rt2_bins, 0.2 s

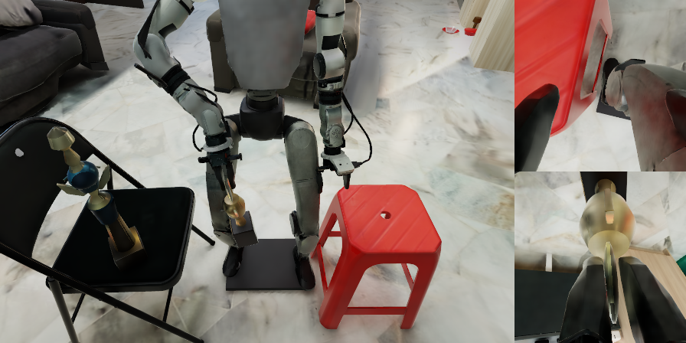R 251 -90 237, 38 17 -91, -5 99 16, 10. L 129 212 104, 37 9 -92, 23 -97 0, 75. Camera 803 -11 798, -73 -1 -68, 0 100 -1

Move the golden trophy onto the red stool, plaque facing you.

0 129 152 131 111 131 157 255 128 128 128 128 128 128 0
